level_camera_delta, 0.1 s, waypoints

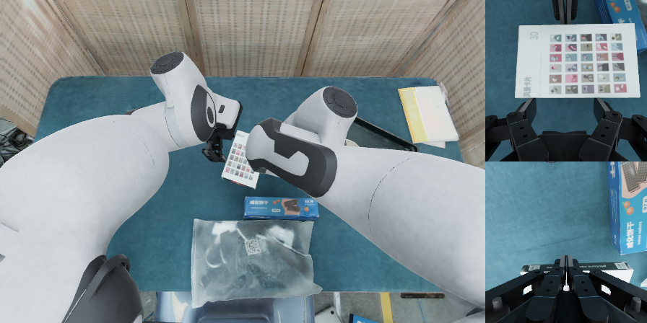R 79 740 309, -29 96 7, -27 -1 -96, 1. L -38 743 345, 30 95 -9, -29 1 -96, 70. Camera 863, 1 93 37, 100 -1 0

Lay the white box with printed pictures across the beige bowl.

R520490520502495503499 L560500500498496499501
